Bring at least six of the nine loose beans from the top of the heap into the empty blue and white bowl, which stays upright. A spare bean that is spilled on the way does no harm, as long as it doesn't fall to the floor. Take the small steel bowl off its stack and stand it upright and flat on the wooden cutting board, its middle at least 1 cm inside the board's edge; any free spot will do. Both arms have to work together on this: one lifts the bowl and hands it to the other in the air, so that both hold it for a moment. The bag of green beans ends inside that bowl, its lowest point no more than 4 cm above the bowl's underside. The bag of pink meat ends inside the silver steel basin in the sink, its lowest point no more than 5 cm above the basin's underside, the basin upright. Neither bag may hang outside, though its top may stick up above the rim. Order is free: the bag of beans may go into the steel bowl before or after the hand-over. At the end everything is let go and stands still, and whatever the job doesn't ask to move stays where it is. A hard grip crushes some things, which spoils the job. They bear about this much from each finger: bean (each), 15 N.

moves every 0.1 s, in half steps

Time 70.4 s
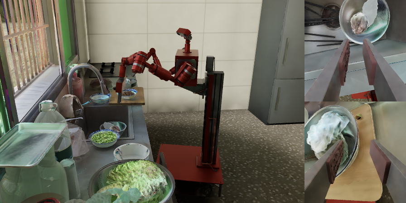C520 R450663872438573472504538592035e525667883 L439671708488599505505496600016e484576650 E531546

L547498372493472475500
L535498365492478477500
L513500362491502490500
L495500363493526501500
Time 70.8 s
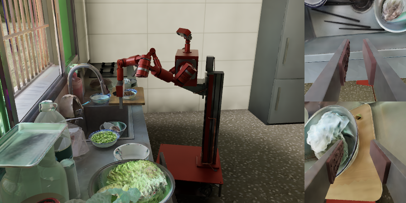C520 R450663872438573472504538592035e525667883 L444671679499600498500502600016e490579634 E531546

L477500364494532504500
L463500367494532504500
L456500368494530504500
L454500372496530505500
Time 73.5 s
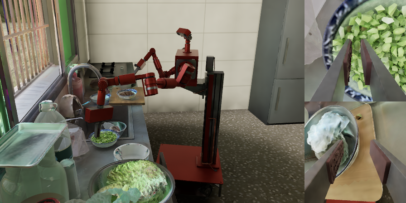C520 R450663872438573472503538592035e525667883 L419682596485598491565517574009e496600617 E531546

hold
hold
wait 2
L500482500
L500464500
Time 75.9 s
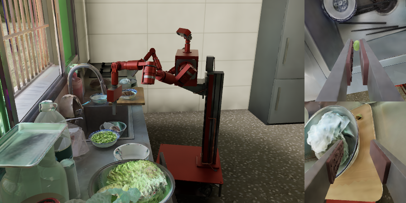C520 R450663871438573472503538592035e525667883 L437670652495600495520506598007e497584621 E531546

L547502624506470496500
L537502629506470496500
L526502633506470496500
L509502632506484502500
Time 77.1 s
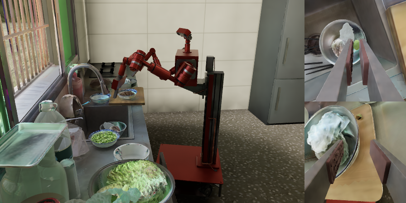C520 R450663871438573472503538592035e525667883 L425669737469594516530494595007e479578668 E531546

L436502620507528525500
L437500619505528524500
L437500619505530524500
L438514611506528522500
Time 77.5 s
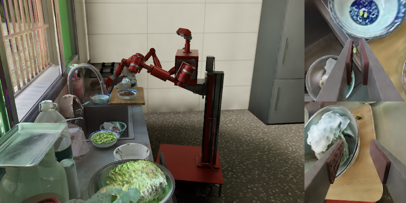C520 R450663871438573472503538592035e525667883 L410669762457586528551497586007e477586684 E531546

L440528601507526520500
L447550578506518516500
L453568558507510509500
L464568539506506507500
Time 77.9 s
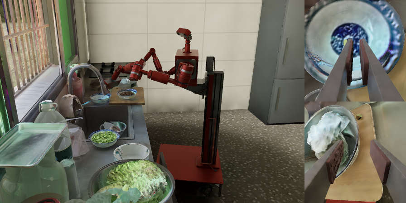C520 R450663871438573472503538592035e525667883 L398679777452579538561499579007e475601696 E531546

L475560528505504504500
L487534514
L500512504
hold
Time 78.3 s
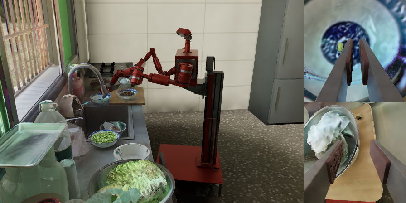C520 R450663871438573472503538592035e525667883 L396686780451578539562499578007e476608699 E531546

hold
hold
L511476489499498497508
L524452480495496496508
L538430455494492493500
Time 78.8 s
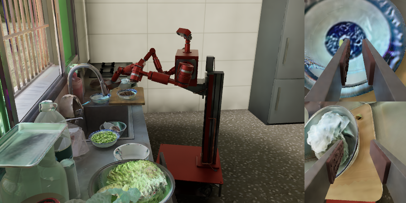C520 R450663872438573472503538592035e525667883 L400679777453580537561499580015e476601695 E531546

L553422436492490488500
L557442407492480483500
L566470389492470477500
L567488376493470475500
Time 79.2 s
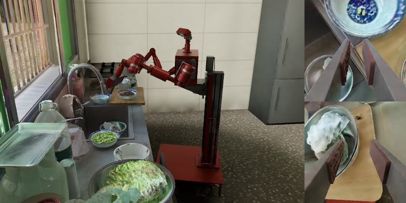C520 R450663872438573472504538592035e525667883 L414670757460588525546496588015e477584681 E531546

L566494376493470475500
L565498376493470475500
L567498378493470475500e514480415
L567498376493470475500e517486414
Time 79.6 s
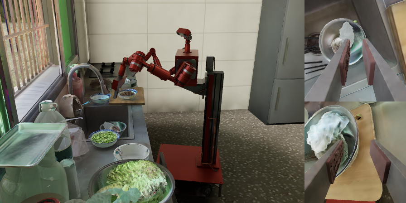C520 R450663872438573472504538592035e525667883 L429670731473596512524494597015e480578664 E531546

L568500379496472474500
L565500378496470474500
L561500376493468475500
L549498369492468473500
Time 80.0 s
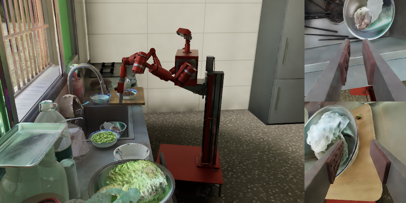C520 R450663872438573472504538592035e525667883 L442670704491599504501497600015e485576647 E531546

L537498366494468474500
L519500363492462492500
L505500365488458512500
L488496363486458518500
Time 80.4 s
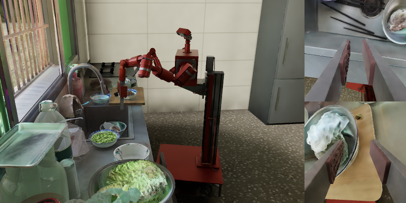C520 R450663872438573472504538592035e525667883 L446670674493600494472504596015e493578631 E531546

L476496366488458519500
L468498365487458521500
L463498365488460519500
L462496364486460518500
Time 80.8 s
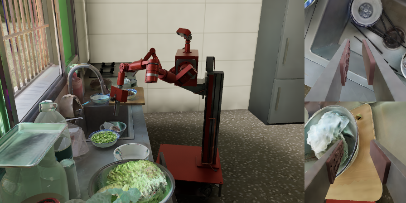C520 R450663872438573472503538592035e525667883 L439670645483597481443506582015e501582618 E531546

L462498364486458518500
L464502365488458519500
L466506364488458519500
L472516375487462516500
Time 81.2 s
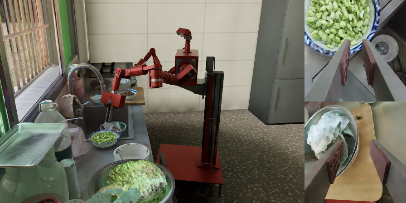C520 R450663872438573472503538592035e525667883 L431670620478592467422504562015e505587613 E531546

L477526384487464514500
L483526406491470511500
L490522431493478510500
L496514464498490506500
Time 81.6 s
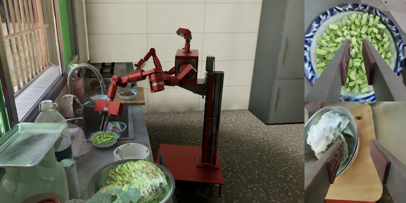C520 R450663872438573472503538592035e525667883 L428675598479587455409499542015e505592611 E531546

L499504491
hold
hold
hold
L496518494
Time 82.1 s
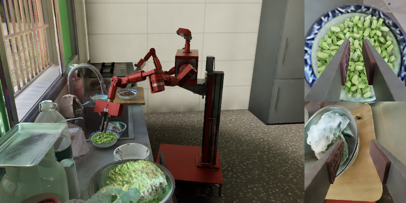C520 R450663872438573472503538592035e525667883 L427676597479587455409499542015e505593611 E531546

L491534485498500499500
L494532484
L494524489
L497516492
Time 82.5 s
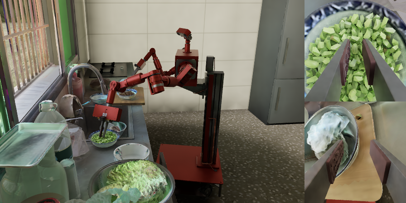C520 R450663872438573472503538592035e525667883 L426682595479587455409499541015e503594612 E531546

L500508496
L499504497500500500492
L498500499500500500492
hold
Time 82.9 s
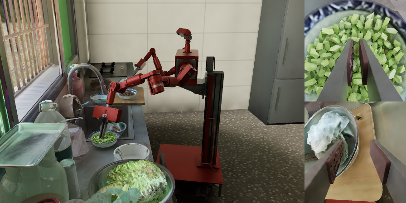C520 R450663872438573472503538592035e525667883 L426682594479586454409500541007e503595612 E531546

hold
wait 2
L500482500
L500466500
L500458500
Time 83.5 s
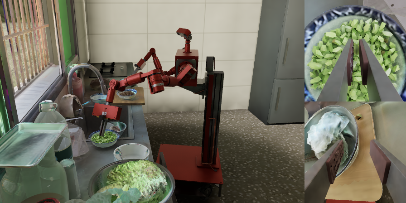C520 R450663872438573472503538592035e525667883 L426678594479586454409500542007e504593612 E531546

L500458500
L500476500
L500494500
hold
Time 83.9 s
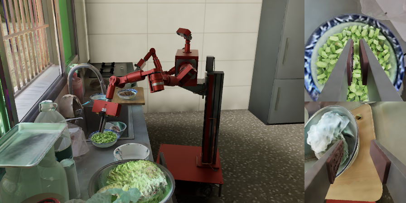C520 R450663872438573472503538592035e525667883 L425674594478586455409499542007e504592612 E531546

hold
L504492526502508496500
L508486553505516493500
L514480584509524489500
L521478604511530485500
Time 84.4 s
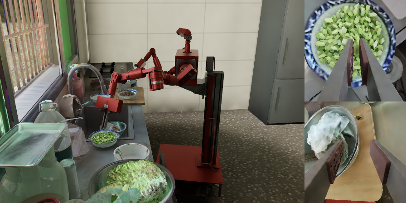C520 R450663872438573472503538592035e525667883 L428671608479590462416503554007e505589612 E531546

L527482620511536485500
L533490627513538486500
L536496630513538484500
L536500626511538483500
